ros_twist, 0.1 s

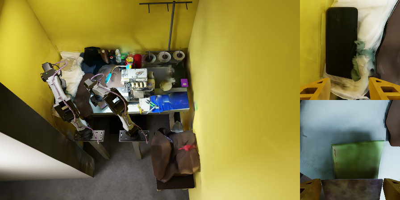R 245 91 52, 10 6 -99, 67 -74 2, 65. L 275 344 201, 23 21 -95, 21 -96 -17, 39. Camera -442 -283 1421, 45 1 -89, 1 -100 -1

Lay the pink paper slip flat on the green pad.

right_twist: {linear: {x: -0.005, y: -0.003, z: -0.004}, angular: {x: 0.00, y: 0.00, z: 0.00}}
right_gripper: {position: 0.058}
left_twist: {linear: {x: 0.000, y: 0.000, z: 0.000}, angular: {x: 0.00, y: 0.00, z: 0.00}}
left_gripper: {position: 0.038}
